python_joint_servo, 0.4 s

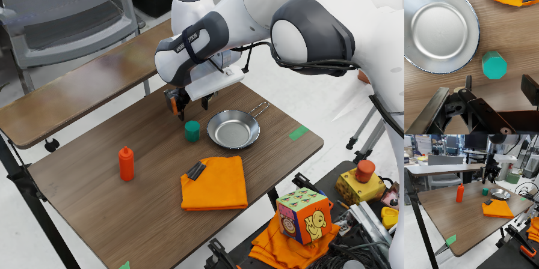R joints -1 42 -4 -100 3 142 1, 665 -53 87, 2 -1 -100, 11 99 0, 66. Camera -71 518 1030, 52 -42 -74, -63 -77 0
arm.servo_j([-0.019, 0.726, -0.066, -1.744, 0.047, 2.486, 0.009])
arm.gripper.move(0.066)

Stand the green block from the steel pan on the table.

arm.servo_j([-0.026, 0.712, -0.062, -1.757, 0.051, 2.476, -0.005])
